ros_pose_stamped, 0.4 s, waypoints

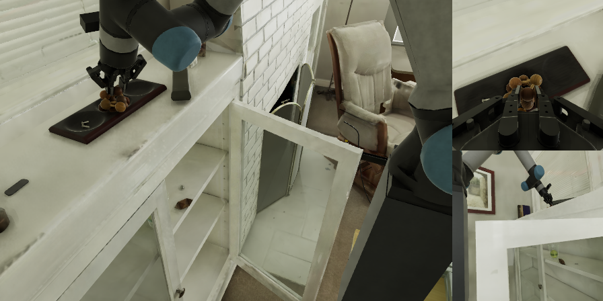R 691 35 779, 48 -22 -85, -42 -91 0, 22. Camera 153 547 1101, 35 -73 -59, -90 -43 0
pose: {position: {x: 0.6910, y: 0.0345, z: 0.7793}, orientation: {x: 0.939, y: -0.206, z: 0.267, w: 0.060}}
gripper: {position: 0.0217}

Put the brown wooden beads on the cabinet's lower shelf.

pose: {position: {x: 0.6843, y: 0.0369, z: 0.8043}, orientation: {x: 0.940, y: -0.203, z: 0.268, w: 0.060}}
gripper: {position: 0.0002}
